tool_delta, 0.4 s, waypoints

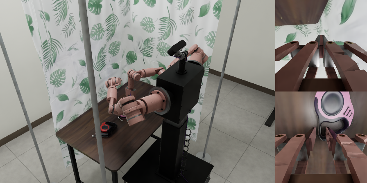R -58 1241 1571, -2 100 -4, -84 0 54, 22. L -154 1078 1768, 19 40 90, -93 -21 29, 0. Camera 1295, 0 56 83, 100 0 0

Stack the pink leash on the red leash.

R501500489500500501502 L500500500
